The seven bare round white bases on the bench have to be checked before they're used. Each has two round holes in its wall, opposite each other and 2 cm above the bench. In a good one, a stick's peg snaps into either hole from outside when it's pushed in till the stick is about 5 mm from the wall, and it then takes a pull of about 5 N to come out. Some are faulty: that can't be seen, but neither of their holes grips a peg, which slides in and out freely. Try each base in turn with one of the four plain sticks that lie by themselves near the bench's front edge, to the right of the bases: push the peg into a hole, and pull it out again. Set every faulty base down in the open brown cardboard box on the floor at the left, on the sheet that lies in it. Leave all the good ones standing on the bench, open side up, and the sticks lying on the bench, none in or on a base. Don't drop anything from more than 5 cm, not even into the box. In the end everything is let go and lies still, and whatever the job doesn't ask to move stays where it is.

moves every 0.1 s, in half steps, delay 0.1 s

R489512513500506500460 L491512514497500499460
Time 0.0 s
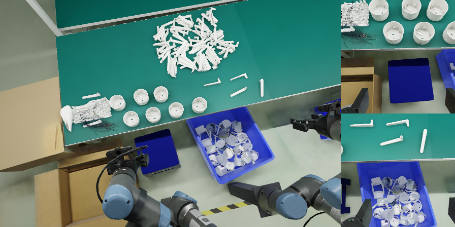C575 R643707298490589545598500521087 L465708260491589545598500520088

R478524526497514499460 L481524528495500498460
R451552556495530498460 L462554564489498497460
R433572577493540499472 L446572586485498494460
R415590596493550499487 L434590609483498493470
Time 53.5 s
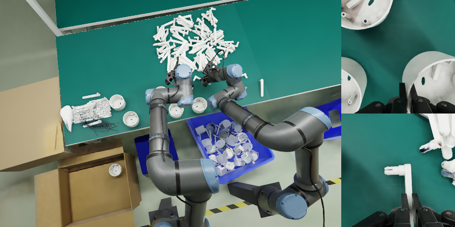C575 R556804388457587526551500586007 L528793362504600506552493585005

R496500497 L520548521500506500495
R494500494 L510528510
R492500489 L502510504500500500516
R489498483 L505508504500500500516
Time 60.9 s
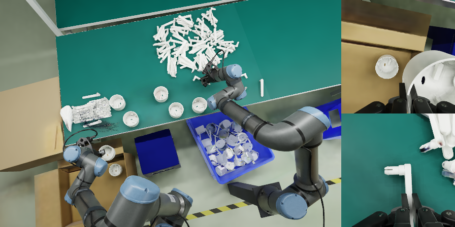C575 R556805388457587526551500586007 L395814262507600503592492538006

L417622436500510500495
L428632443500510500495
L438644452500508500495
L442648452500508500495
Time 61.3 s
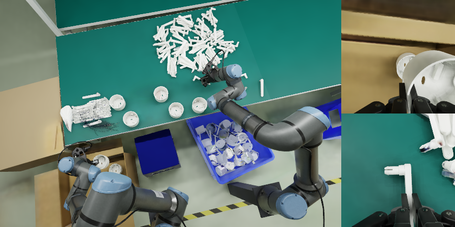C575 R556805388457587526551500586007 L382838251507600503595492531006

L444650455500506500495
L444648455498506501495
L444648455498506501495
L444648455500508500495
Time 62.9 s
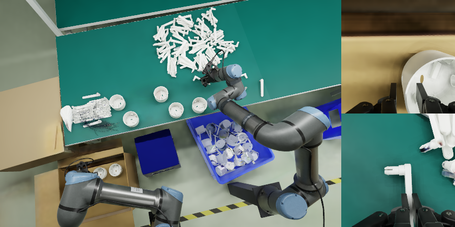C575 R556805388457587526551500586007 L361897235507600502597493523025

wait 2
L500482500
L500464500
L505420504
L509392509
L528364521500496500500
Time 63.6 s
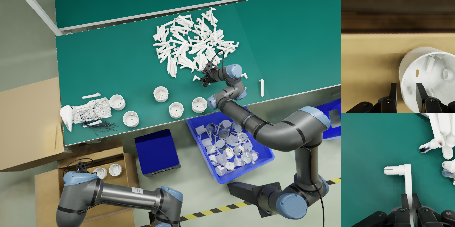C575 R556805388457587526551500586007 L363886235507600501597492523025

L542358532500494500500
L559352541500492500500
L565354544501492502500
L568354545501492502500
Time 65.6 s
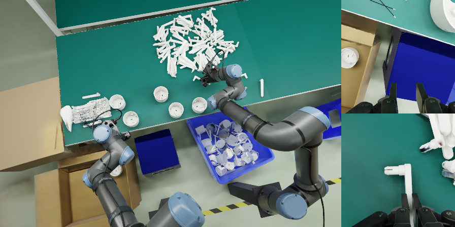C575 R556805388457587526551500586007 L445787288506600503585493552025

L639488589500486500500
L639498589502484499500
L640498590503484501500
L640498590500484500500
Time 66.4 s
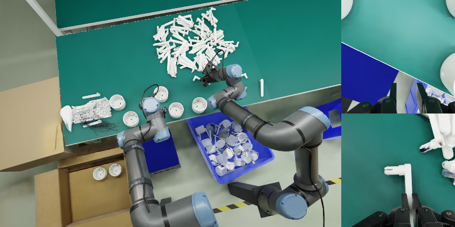C575 R556805388457587526551500586007 L495785320505600505574493567025

L588502557500490500500
L547504529
L524502514
hold
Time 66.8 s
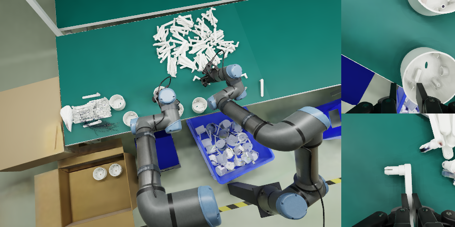C575 R556805388457587526551500586007 L506786327505600505571493570025

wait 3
L501512502
L501526502500502500500
L501552502500504500500
L502566499500506500500
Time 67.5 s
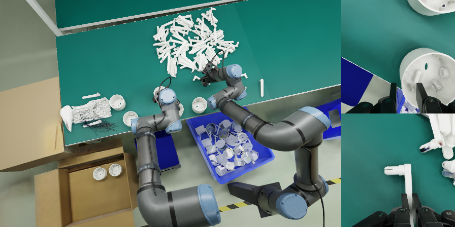C575 R556805388457587526551500586007 L507790328505600505571493570025

L502562499
L501546497
L500524500
L499512498
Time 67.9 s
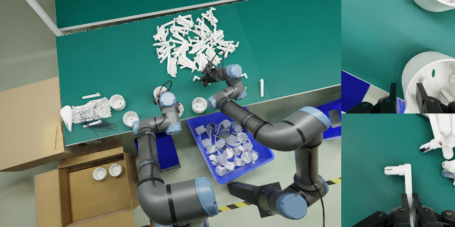C575 R556805388457587526551500586007 L507799328505600505573493569025

L500502500500500500475
L500500500500500500475
L500494500500500500476
L501490502500500500492
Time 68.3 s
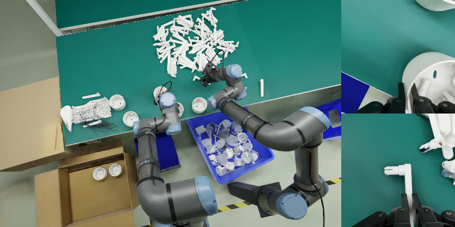C575 R556805388457587526551500586007 L507799328505600505573493568005

L513458520500496500495
L524430540500494500495
L545404571500488500495
L555404589500484500495
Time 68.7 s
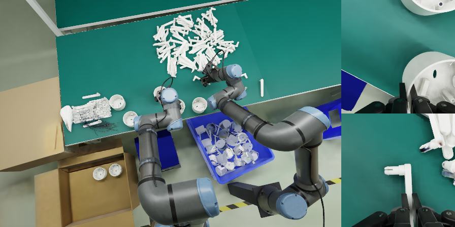C575 R556805388457587526551500586007 L510792332505600505571493570005

L569436611500480500495
L573474615500478500495
L572534611500480500495
L566570601500482500495
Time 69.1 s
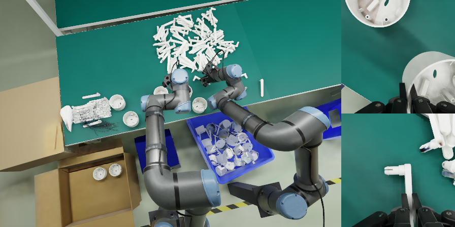C575 R556805388457587526551500586007 L523782354504600506560493580005

L546592573500488500495
L534584554500490500495
R498498496 L515558524
R496498493 L507534512
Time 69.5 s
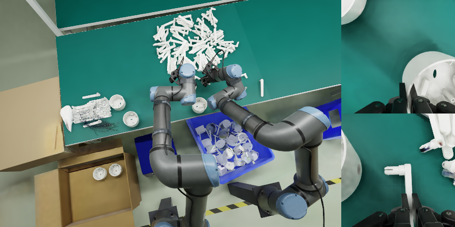C575 R556805388457587526551500586007 L530798365504600505555493584005

R493496488 L502512504500500500516
R490490485 L504506507500500500516
R491490487 L507502508500500500516
R493492492 L507500508500500500505
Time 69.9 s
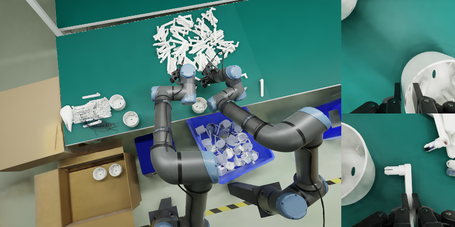C575 R555804386457587526551500586007 L531799366504600506555493583021

R496496497 L505500504
R497496499
R497496499
R497496499
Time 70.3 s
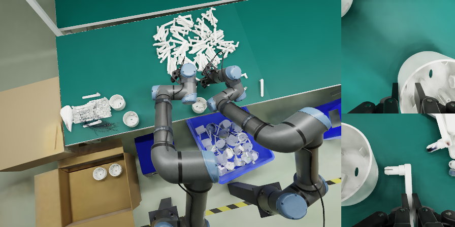C575 R555804386457587526551500586007 L531799366504600506555493583021

hold
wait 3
R499500498
R501500497
R497500490
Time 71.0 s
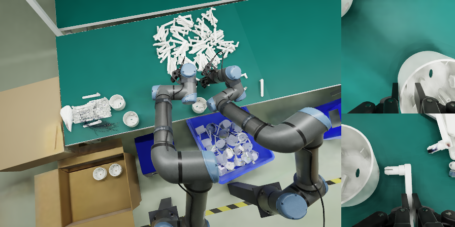C575 R555804385457587526551500586007 L531799366504600506555493583021

R495500487
R489500476
R485500472
R483500468
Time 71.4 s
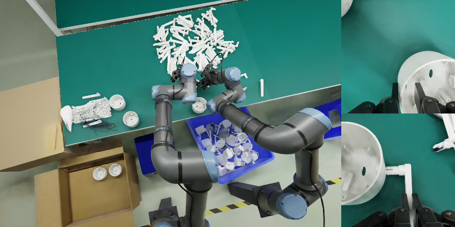C575 R554804383457587526551500586007 L531799366504600506555493583021

R483500473
R490500481
R492500489
R498500496
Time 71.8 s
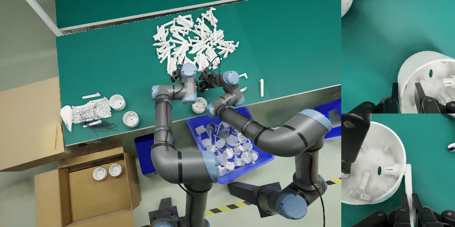C575 R551804378457587526551500586007 L531799366504600506555493583021

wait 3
R500502500
R500504500
R504506507
R509508513
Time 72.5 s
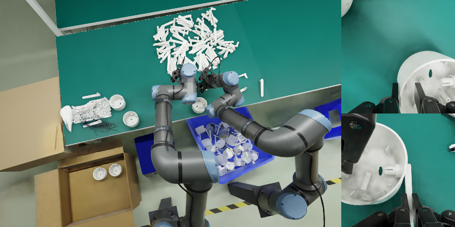C575 R551804378457587526551500586007 L531799366504600506555493583021

R517506527
R521504534
R524504540
R523506538
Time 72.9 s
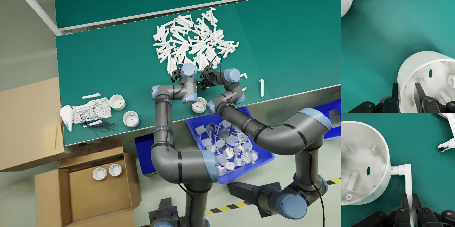C575 R554804384457587526551500586007 L531799366504600506555493584021

R519504531
R512504523
R506504511
R503504505
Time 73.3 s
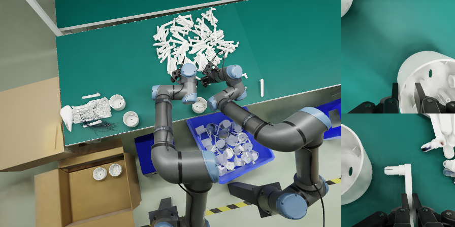C575 R556804388457587526551500586007 L531799366504600506555493584021

R502504499
hold
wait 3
L496500497500500500480
L494500494500500500480
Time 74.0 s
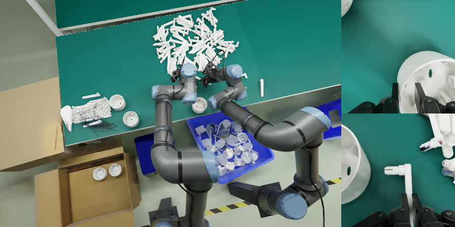C575 R557805388457587526551500586007 L531799366504600506555493584021

L493494490500500500480
L493486490
L479462477502502499495
L466442462500506500495
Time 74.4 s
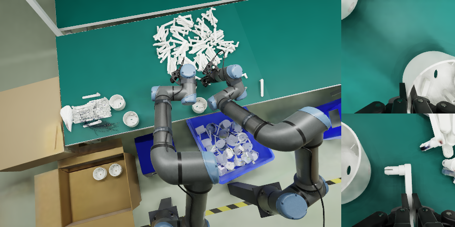C575 R557805388457587526551500586007 L530798364504600505555493583005

L436422432500510500496
L420420411501514502496
L400430390502514499496
L399438389502516499495
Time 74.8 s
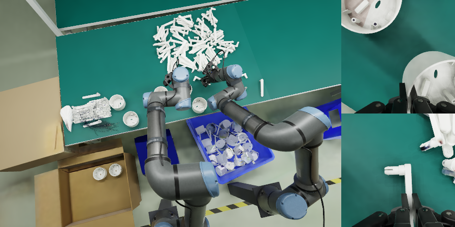C575 R557805388457587526551500586007 L517785349504600505561493579005

L394464384500516500495
L393482383501518502495
L391510379500518500496
L391522379502518499496
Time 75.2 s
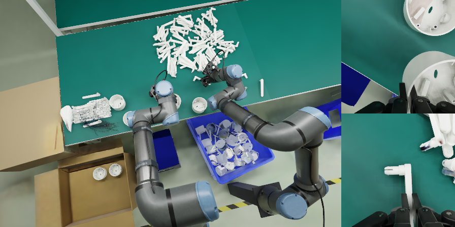C575 R557805388457587526551500586007 L498781328505600504569494572005

L393536383502518499496
L393538383503516501496
L393540383500516500496
L394540380500516500496
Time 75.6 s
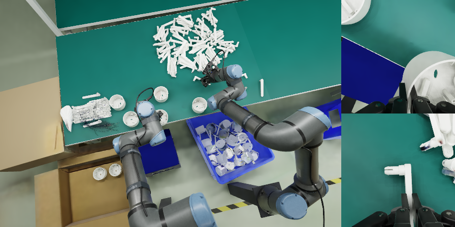C575 R557805388457587526551500586007 L478788306506600504576493564005

L395544382500518500496
L396548383503518501496
L399560389500516500496
L403572391500516500496
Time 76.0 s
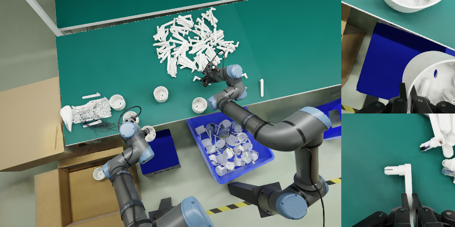C575 R557805388457587526551500586007 L459798285506600504583493555005

L407582396500516500496
L409588395500516500496
L408590397500514500495
L407590396500514500496
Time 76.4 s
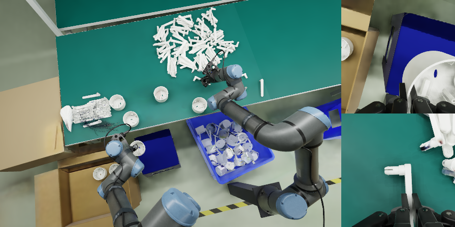C575 R557805388457587526551500586007 L442813267506600503588493547005

L409590395500514500496
L409590395500516500495
L409590395500516500495
L409590395500516500495
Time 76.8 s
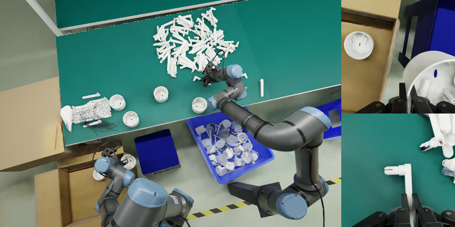C575 R557805388457587526551500586007 L425829248507600503592493538005

L411590394500514500496
L412590395500514500495
L415598405500514500495
L424606414500514500496
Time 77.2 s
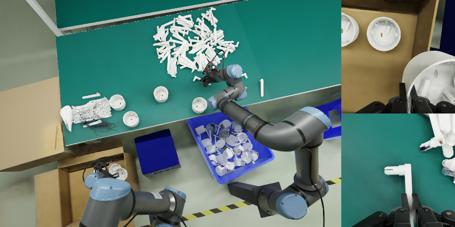C575 R557805388457587526551500586007 L409846229507600502595493530005

L443628437500510500495
L458642452500506500496
L471656468500504500495
L473656467500504500495
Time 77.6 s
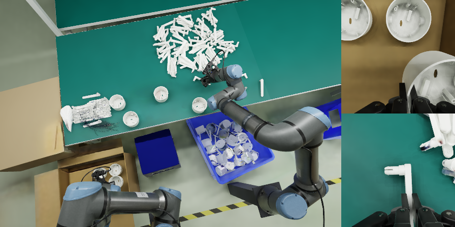C575 R557805388457587526551500586007 L401871219507600501597493525005

L480638475
L484618479500504500495
L492578489
L494554494
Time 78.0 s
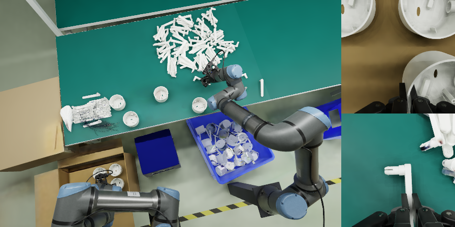C575 R557805388457587526551500586007 L398893216507600501597493523005

L499526498
L499516498
L500504500500500500520
L497502499500500500520
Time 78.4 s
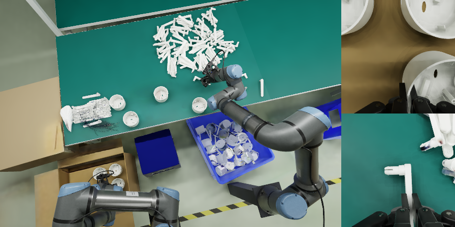C575 R557805388457587526551500586007 L398897215507600501597493523005

L500500500500500500520
L500500500500500500508
hold
hold
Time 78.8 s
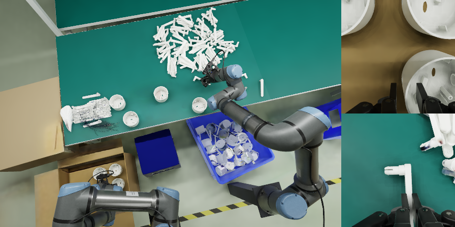C575 R557805388457587526551500586007 L397897215507600501597493523025

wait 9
L500482500
L500464500
L504424507
L506398515
L522374540501498502500
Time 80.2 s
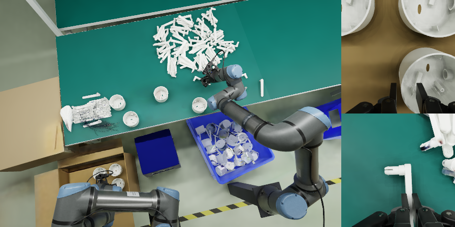C575 R557805388457587526551500586007 L398886216507600501597492523025

L533372562501496502500
L549372583500494500500
L550372589
L554372591500494500500
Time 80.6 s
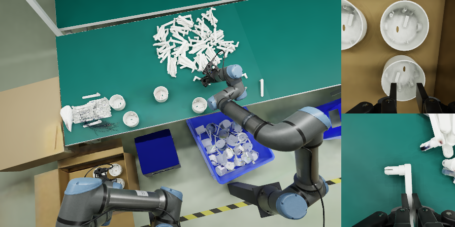C575 R557805388457587526551500586007 L406863229507600501596493525025

L552372592
L554374591500494500500
L552374592500496500500
L554372591500494500500
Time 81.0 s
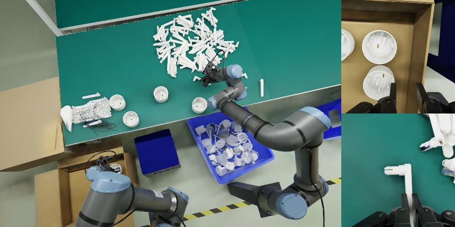C575 R557805388457587526551500586007 L416840246507600501596492528025

L550372593501494502500
L552372592501494502500
L552372592
L552372592500496500500
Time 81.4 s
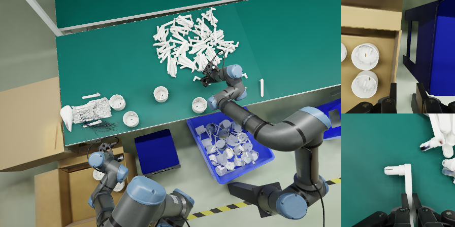C575 R557805388457587526551500586007 L426817262507600502595493531025

L553372594502494499500
L553374594502494499500
L556376595500494500500
L562402605500494500500
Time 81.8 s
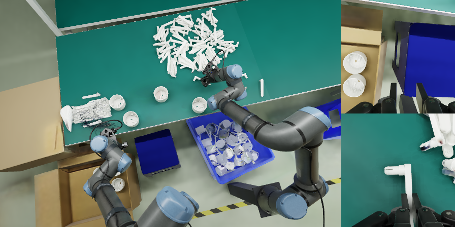C575 R557805388457587526551500586007 L436794279507600502594492534025

L566426614501494502500
L576464627501494502500
L580484636500492500500
L585500640499492498500
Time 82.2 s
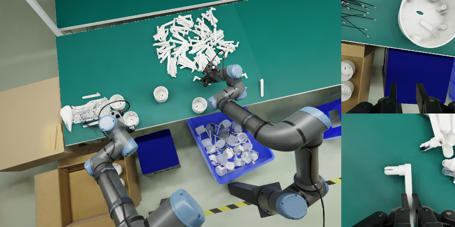C575 R557805388457587526551500586007 L449785301506600503592493538025

L584500643500492500500
L586502642500492500500
L584502643500492500500
L585502640499492498500
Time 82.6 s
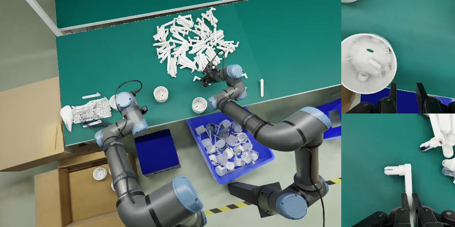C575 R557805388457587526551500586007 L464785327506600503590493543025

L585502640500492500500
L578504628500492500500
L569504615500494500500
L545506576
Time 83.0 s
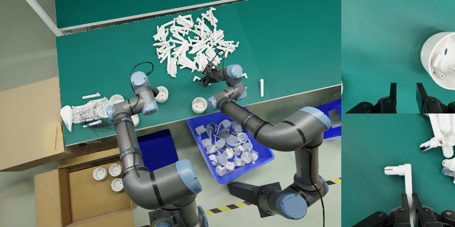C575 R557805388457587526551500586007 L478785351506600504588493547025

L526506545
L509504513
L504502507
hold
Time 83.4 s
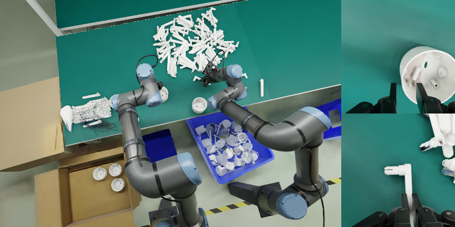C575 R557805388457587526551500586007 L482786356506600503588493548025

hold
L500508504500508500500
L499516507500516500500
L499540510500522500500
L497558511500522500500
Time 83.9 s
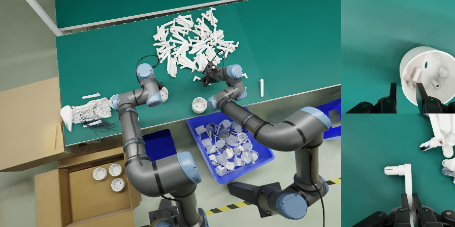C575 R557805388457587526551500586007 L481788357506600503591493541025

L499566507500514500500
L501560502500506500500
L502538499
L499522498
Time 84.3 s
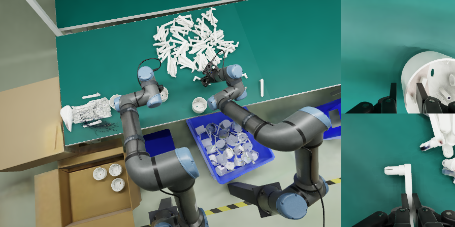C575 R557805388457587526551500586007 L481799358506600503593493535025

L499506498500500500475
L499504498500500500475
L502498499500500500476
L503492501500500500492
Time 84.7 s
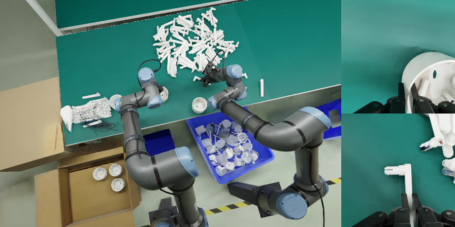C575 R557805388457587526551500586007 L481799358506600503593493535005

L534484504499488498495
L564474509500476500495
L613476516500458500495
L638484521501448502495
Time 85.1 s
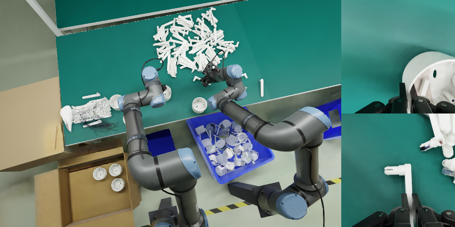C575 R557805388457587526551500586007 L491797359506600503588493547005

L659492525500442500495
L661498524500440500495
L644506522500448500495
L627512520500454500495
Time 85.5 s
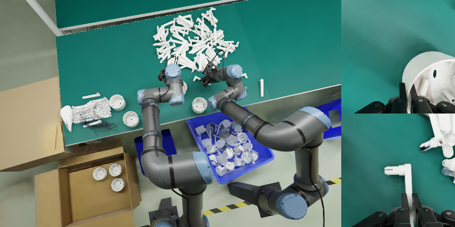C575 R557805388457587526551500586007 L520796363505600505565493576005

L578518514500472500495
L546520509500484500495
R496498497 L511518503
R494498494 L505510502
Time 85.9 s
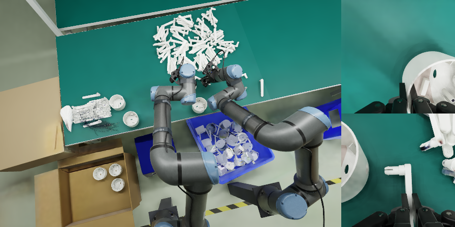C575 R557805388457587526551500586007 L531799365504600505555493583005

R492496489 L500504504500500500516
R490492485 L503502505500500500516
R492490489 L505502509500500500516
R493492492 L507500508500500500505
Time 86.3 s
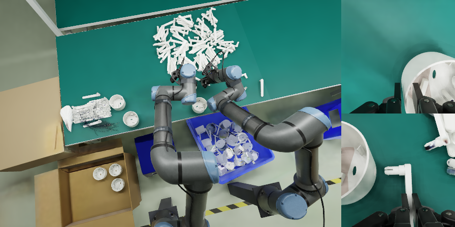C575 R556804386457587526551500586007 L531799366504600506555493583021

R495494498 L503500505
R496494500
R498494501
R497496499
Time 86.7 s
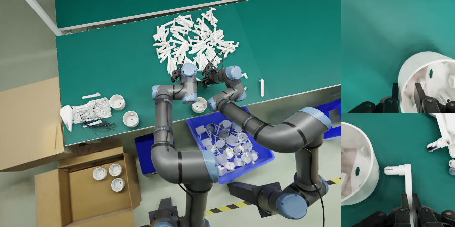C575 R555804386457587526551500586007 L531799366504600506555493583021

R497496499
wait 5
R499500498
R501500497
R497502490
R494502485
R487502475
